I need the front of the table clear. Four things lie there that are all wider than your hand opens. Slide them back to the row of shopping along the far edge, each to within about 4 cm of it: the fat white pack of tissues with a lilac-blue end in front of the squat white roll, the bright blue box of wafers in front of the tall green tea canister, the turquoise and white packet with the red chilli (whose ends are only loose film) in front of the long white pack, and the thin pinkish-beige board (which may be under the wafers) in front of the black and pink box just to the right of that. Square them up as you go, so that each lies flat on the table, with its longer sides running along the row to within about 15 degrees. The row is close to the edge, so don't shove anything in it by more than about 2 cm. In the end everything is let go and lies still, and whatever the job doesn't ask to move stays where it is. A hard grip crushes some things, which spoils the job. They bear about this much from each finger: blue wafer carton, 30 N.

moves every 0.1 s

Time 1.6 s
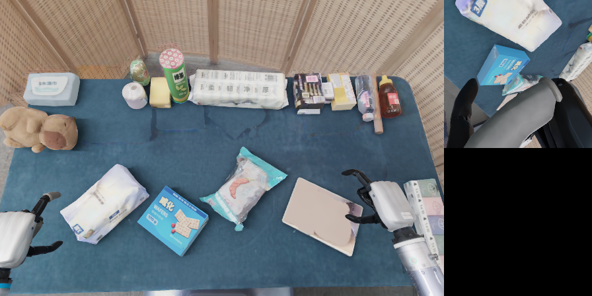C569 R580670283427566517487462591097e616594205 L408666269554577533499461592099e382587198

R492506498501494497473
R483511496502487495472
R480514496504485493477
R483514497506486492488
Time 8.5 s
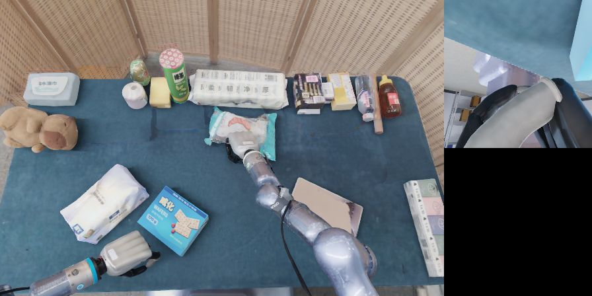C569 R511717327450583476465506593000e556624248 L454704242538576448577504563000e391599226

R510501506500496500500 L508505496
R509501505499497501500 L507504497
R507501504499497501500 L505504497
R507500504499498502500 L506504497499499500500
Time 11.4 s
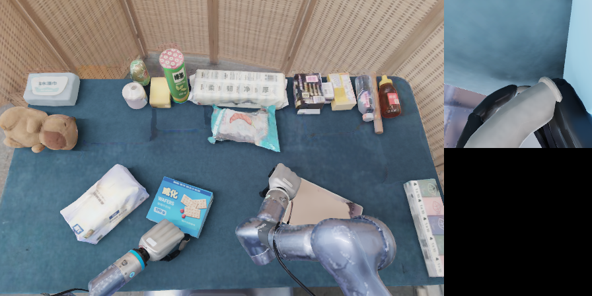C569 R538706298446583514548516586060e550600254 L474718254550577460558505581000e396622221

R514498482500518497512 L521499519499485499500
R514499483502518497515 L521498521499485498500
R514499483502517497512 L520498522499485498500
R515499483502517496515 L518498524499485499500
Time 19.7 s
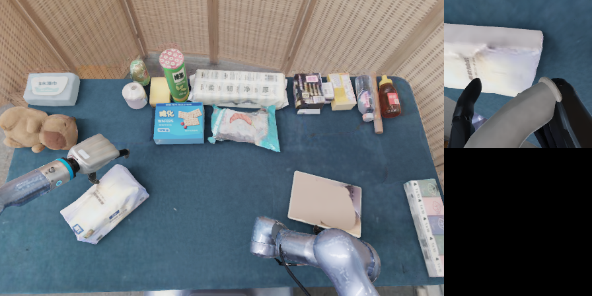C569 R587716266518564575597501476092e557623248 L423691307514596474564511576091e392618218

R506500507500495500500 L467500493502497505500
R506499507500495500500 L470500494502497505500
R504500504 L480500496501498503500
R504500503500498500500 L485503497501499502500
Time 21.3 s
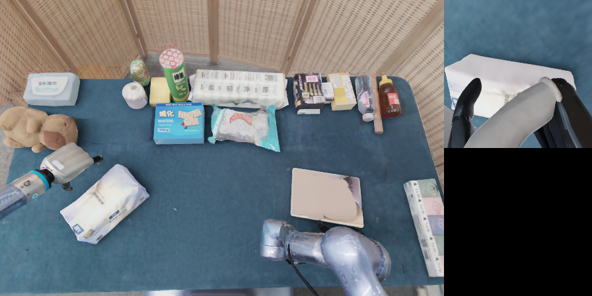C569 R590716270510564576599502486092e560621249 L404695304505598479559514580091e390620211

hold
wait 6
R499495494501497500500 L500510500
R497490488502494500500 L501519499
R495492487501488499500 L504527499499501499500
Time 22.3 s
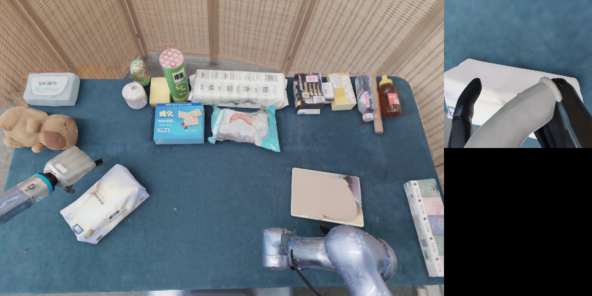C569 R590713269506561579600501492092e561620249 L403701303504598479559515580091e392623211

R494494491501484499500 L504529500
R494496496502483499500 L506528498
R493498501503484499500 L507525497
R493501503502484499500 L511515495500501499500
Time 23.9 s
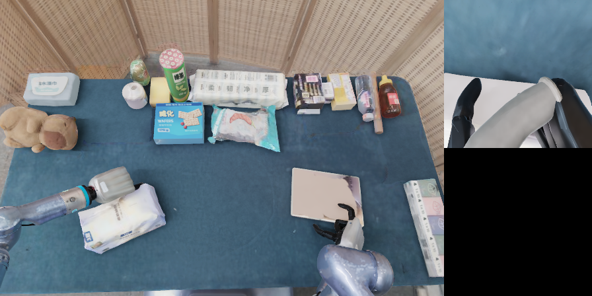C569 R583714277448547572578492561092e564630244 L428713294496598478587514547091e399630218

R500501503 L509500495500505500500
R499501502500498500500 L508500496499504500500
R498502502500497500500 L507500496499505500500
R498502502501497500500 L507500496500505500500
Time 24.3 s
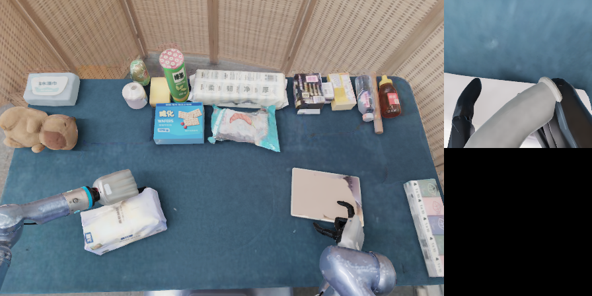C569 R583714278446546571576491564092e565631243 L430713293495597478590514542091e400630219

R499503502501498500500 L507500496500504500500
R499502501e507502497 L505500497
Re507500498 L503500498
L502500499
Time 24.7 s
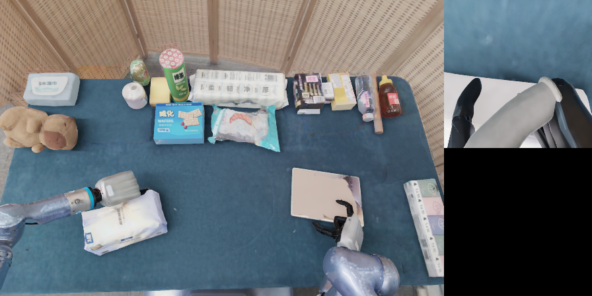C569 R583714279445546570575491565092e567632242 L432713292494598479591514540091e400630219

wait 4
R500501499
R500502499
R500503499
R500503500
R500503500
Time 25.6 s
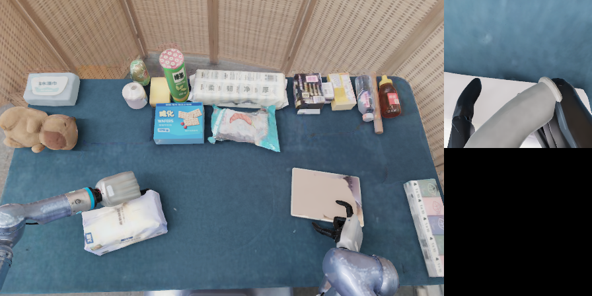C569 R583715279445545570575491565092e567632242 L432713292494597478591514539092e400630219

R500503500
R500500500
hold
hold
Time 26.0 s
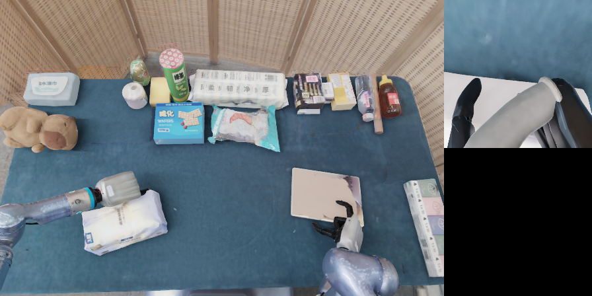C569 R583715279445546570575490565093e567632242 L432713292494597478591514539092e400630219

hold
hold
R500499505 L499489503501500500489
R500498510500499500500 L499479506503500500489
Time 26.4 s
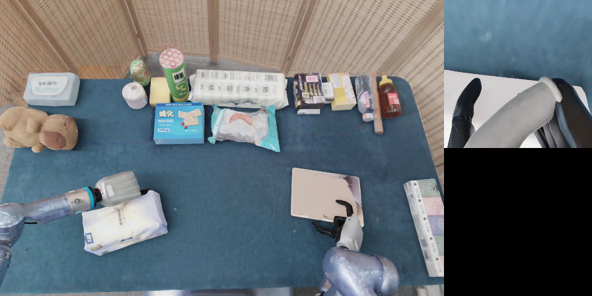C569 R583715280445546570575491565093e567631242 L432710292494598479591514539089e398629217

R502498514500497500500 L497469507506494498481
R504499516500495500500 L497465505507488496485
R507499518500493500500 L498465499508485495480
R507499519501491500500 L500466492509485494485
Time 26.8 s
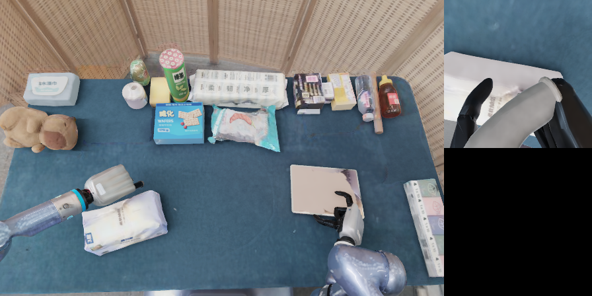C569 R584715286439545565570492571093e569629243 L434696292504599488584503554058e393627204

R506499511501495499500e511497499 L499480493506491497500
R508500512500494499500e512496498 L501486487505490497485
R507500519500491501500 L506484478506487495485
R508499515500494499500 L504490482504491496495
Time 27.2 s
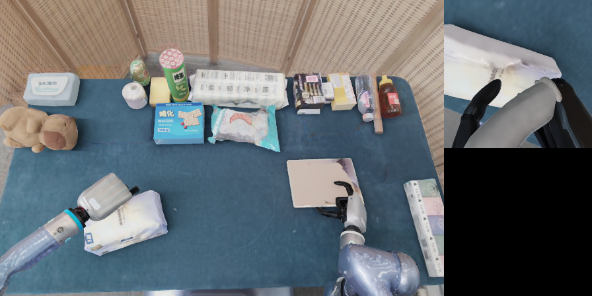C569 R586715292432545559562492578093e572627243 L435690286510599496576495565039e391627189

R506500515500496499500 L504495481504491495484
R503501521500495500500 L508495473504487493484
R502499518501496500500 L508498476502490495495
R500499518 L506500478501490495488
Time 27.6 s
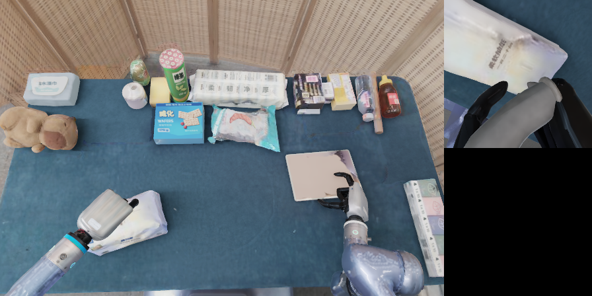C569 R587715299430545555558491581093e573626244 L439688276519598503565486575018e398630172

R498500522 L508502472501487493487
R498499520 L508504475500490494500
R498499520 L507506477498490494496
R499499524 L508508473496487493495
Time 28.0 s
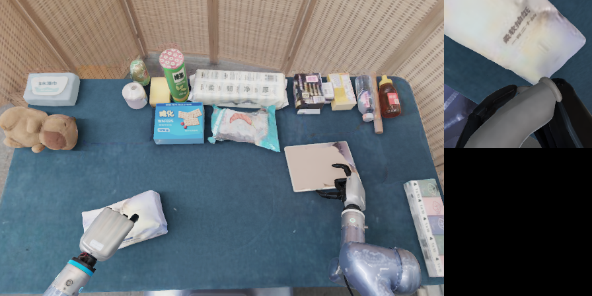C569 R587715307430545555557491581093e572625245 L442690265527596505551482584000e409632158

R498499519 L507507478496490495500
R498499520 L506511479495490495500
R498501525 L507516475494487494500
R497499519 L506512482495491496500
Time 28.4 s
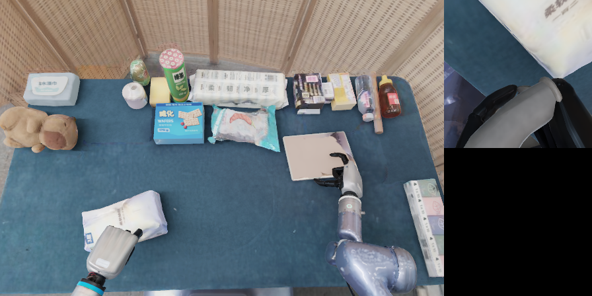C569 R586715316429545555557491581093e570625245 L446695256534594502536485592000e419630148

R497499519 L504514486494491496500
R497501524 L504522483492488495500
R495499529500501500500e498505498 L504530483491486495500
R495499525500502500500e498505498 L502528490492487496500
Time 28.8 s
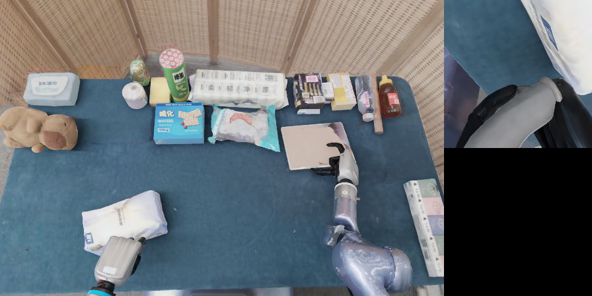C569 R585715325430546555558491581093e569626245 L448704250541591499519493598000e422630147

R497499519501503501500 L501521494494491497500
R498500514501503501500 L500517497496494498500
R498499511500503500500 L500516499497496499500
R497499509500503500500 L500514500498497499500
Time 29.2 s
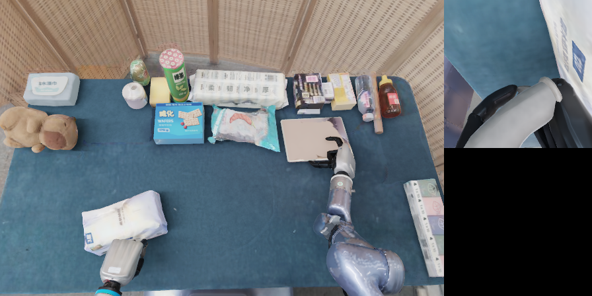C569 R584715330433546558562491578093e567628244 L448711249543590497511498599000e422633149

R496499508 L500511501498497499500
R497499507501501500500 L499509500498497499500
R498500505500502500500 L499508500
R498499505 L499508500499498500500
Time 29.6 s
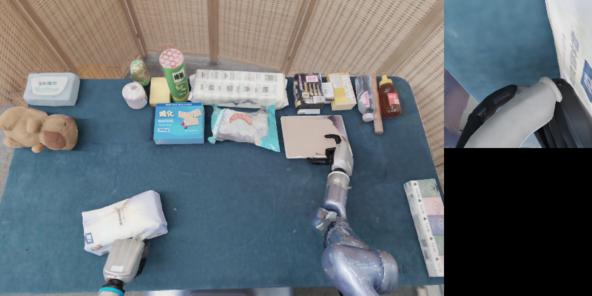C569 R583715332434546559563491577093e566629244 L449715249545589496509500600000e423635150

R498499506501501500500 L499507500499498500500
R498499505501502500500 L499507499499498500500
R499500503 L499505500
R499499502 L499503500e494500503
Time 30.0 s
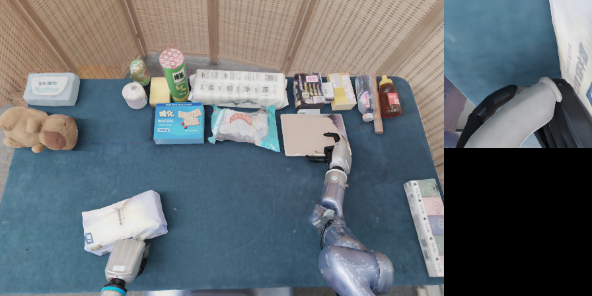C569 R583715334435546561565491576093e564630244 L449717249546589496506501600000e425636150

L498501500e492499503
L497501499
L498501499
hold
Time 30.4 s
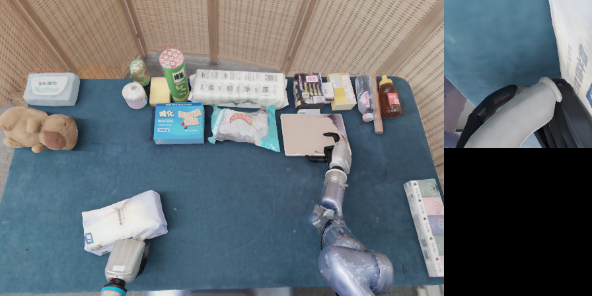C569 R583715334435546561565491576093e564630244 L448717248545589496506501600000e423636151

hold
hold
hold
R500497496 L497500505499499500500e486501509
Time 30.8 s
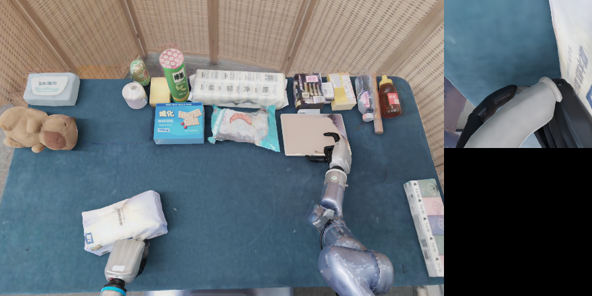C569 R583715334435546561565491576093e564630244 L448717248545589496506501600000e423636151

R500494492 L494500509e479502515
R501491488 L494500514
R500491486 L493500517499501499500
R501489485 L491500520499502500500e467500532
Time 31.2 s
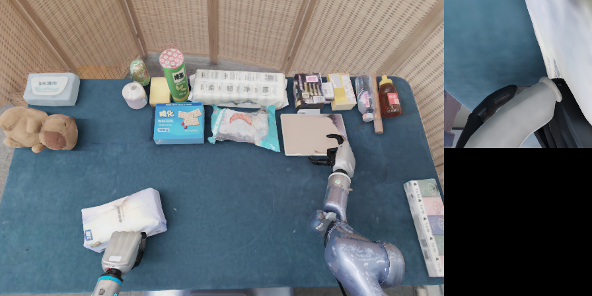C569 R583710330435545562565490575093e566622247 L445717255545589495506503600000e412636160

R501488485 L490500523499502501500
R503485485 L489499526499503501500
R503484484 L488499529498503500500
R504482483 L486499532498503501500
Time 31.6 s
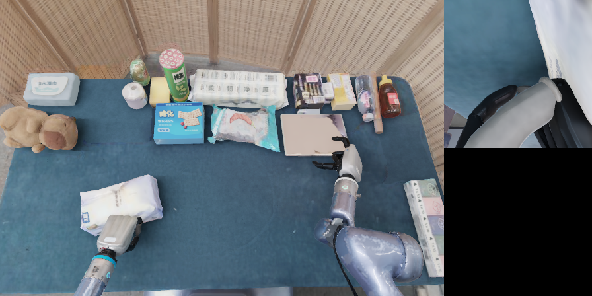C569 R584703325435545562565490575093e567613250 L441717265544589491510505599000e401635175

R504481482 L487499534499503501500
R502489488 L492499522
R502491489 L493499521499502500500
R502487489e510484500 L493500524498503500500
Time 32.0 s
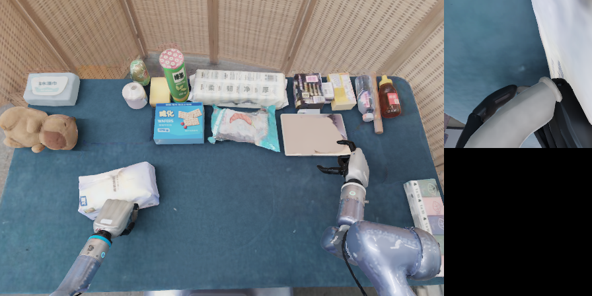C569 R585697320435545561565491576093e569607251 L436717275543589488513507599000e396633188

R504485490e510484499 L491498527
R502494492 L497499515
R501497492 L498499511499502500500e496493517
R502494494 L497500512e495491520
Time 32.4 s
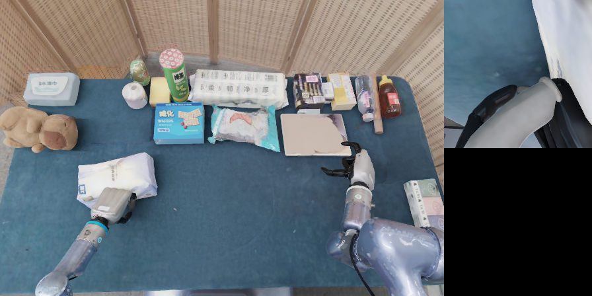C569 R586693317435545561565491575093e571602251 L434717282543589486515508599000e393630197

R502493495 L496500513499503501500
R501494496 L497501510499503501500
R501495496 L499500508
R501496497 L499500507
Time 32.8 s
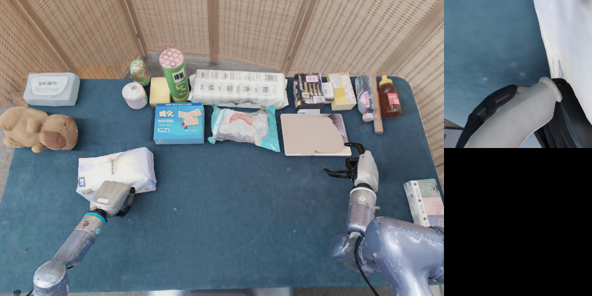C569 R587691315435545561565491575093e572600251 L433717286542589484517509598000e392628202

R501497497 L498499507
R500497497 L498499507500501500500
R501497497 L498499507
R500497498 L499499505
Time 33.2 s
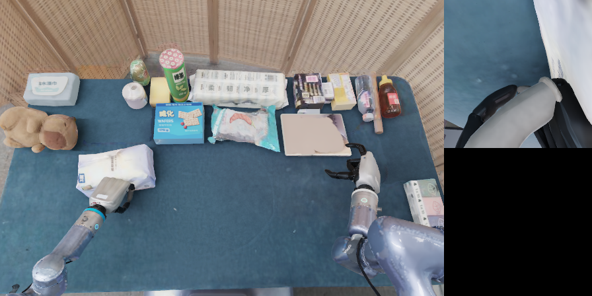C569 R587689314435546561565491575093e573599251 L432717289542589484518509598000e392627204

L500499502
hold
hold
hold
L498500506499502500500
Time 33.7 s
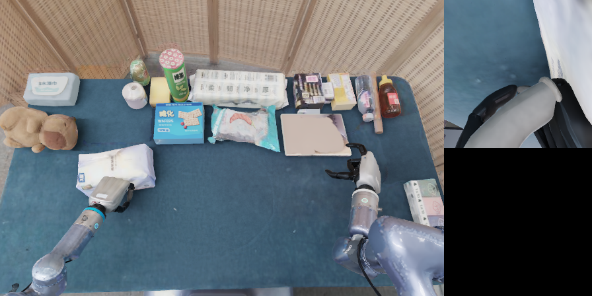C569 R587689314435546561565491576093e573598251 L432717289542589484518509598000e393627205

L496500511499503500500
L494499516499504501500
L494499518499504501500
L494499522499505501500
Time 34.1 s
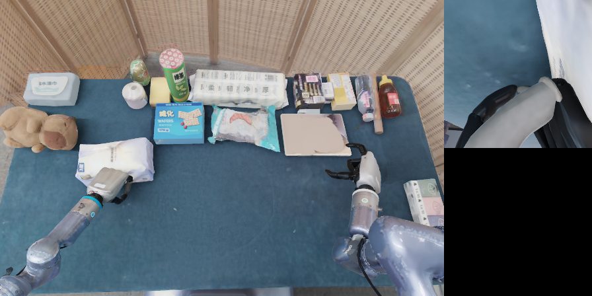C569 R587689314435546561565491576093e573598251 L429717296540590480523511597000e393625212

L494500524499505500500
L495499528499504500500
L498499531
L501499533499501500500
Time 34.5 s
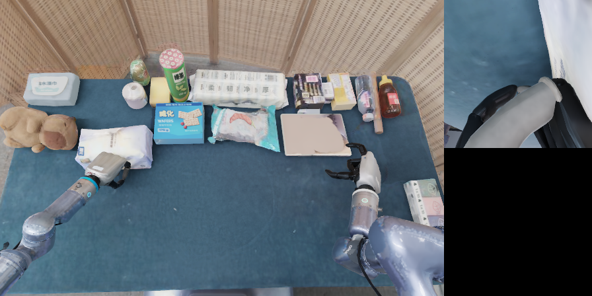C569 R587689314435546561565491576093e573598251 L426717308538590477527513595000e398624222

L501500533498501501500
L500500531
L501500527498502500500
L502500523
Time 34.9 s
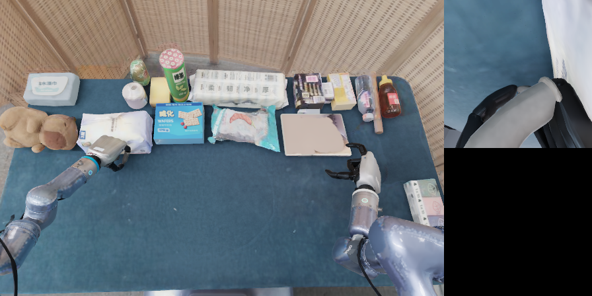C569 R587689314435546561565491576093e573598251 L424717320537590475527515595000e407625234

L503500521499500500500
L504501515499499500500
L504500512499499500500
L503500505
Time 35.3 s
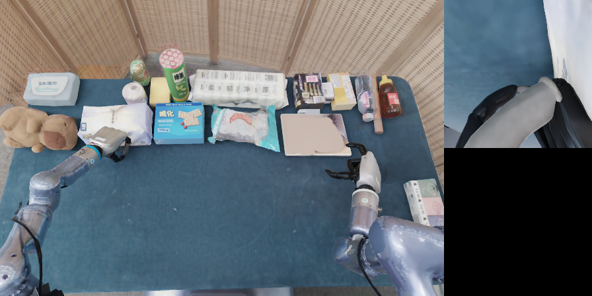C569 R587689314435546561565491576093e573598251 L424716327537589474526517595000e416625240

L504500500
L500495491500500500518
L493489485500499501518
L487484480500500503540
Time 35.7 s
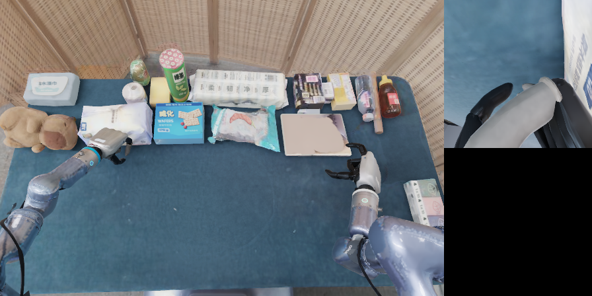C569 R587689314435546561565491576093e573598251 L425712323539589475526516595019e407620237

L488479478500500502540
L488473475500500502540
L488468472500500501540
L488463471500500501539
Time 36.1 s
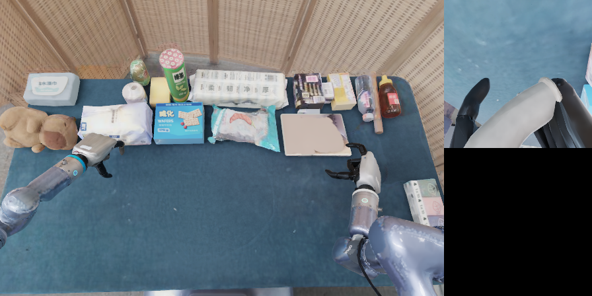C569 R587689314435546561565491576093e573598251 L422700313538589475526516595077e395605230

L489461470500500501523
L489459471500500501510
L489459472500499500505
L493476484
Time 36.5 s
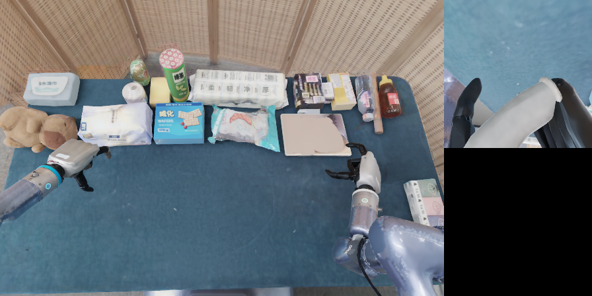C569 R587689314435546561565491576093e573598251 L419684302537589475526516595091e389588221

L497493495
L500501498
hold
hold
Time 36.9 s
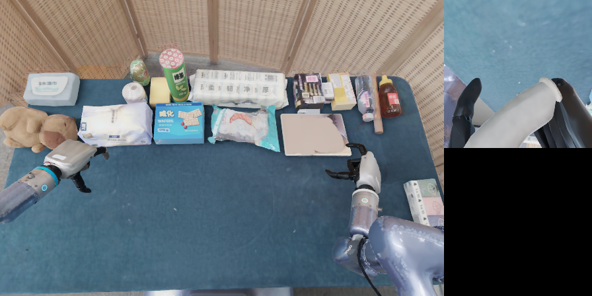C569 R587689314435546561565491576093e573598251 L418683301538589475525516595091e388587220

hold
hold
hold
hold
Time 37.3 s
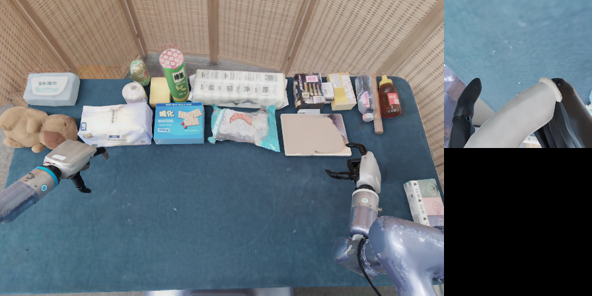C569 R587689314435546561565491576093e573598251 L418683301538589475525516595091e388587220

hold
hold
hold
hold
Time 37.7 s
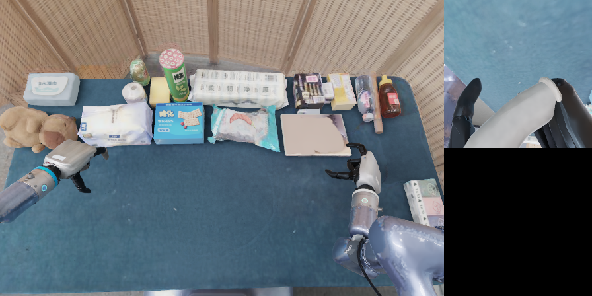C569 R587689314435546561565491576093e573598251 L418683301538589475525516595091e388587220

hold
hold
hold
hold
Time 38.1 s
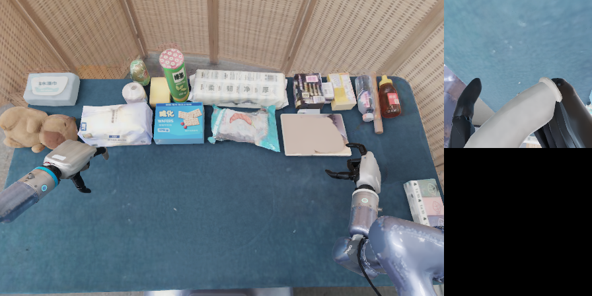C569 R587689314435546561565491576093e573598251 L418683301538589475525516595091e388587220

done
